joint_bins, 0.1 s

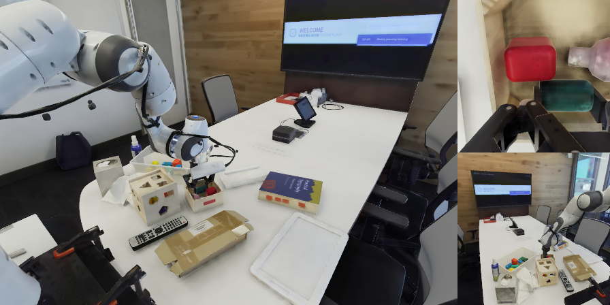R joints 7 65 5 -89 -1 158 -56, 658 148 34, 6 8 -99, -90 43 -2, 51. Camera 79 -489 643, 69 57 -45, 63 -78 -2

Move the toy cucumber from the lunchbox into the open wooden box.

128 128 128 128 129 128 128 47
